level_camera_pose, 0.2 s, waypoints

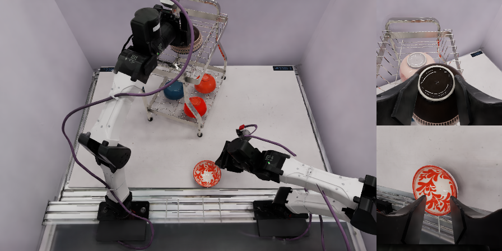R 107 843 333, -39 75 54, 88 47 -2, 36. L -29 467 646, 46 6 89, 89 -6 -46, 53. Camera 969, -2 86 51, 100 3 0
R527711333461575554588547498036 L493617412546506589589494454053

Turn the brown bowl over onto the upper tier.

R530715331470581551594535499036 L490616412545504589590499455038
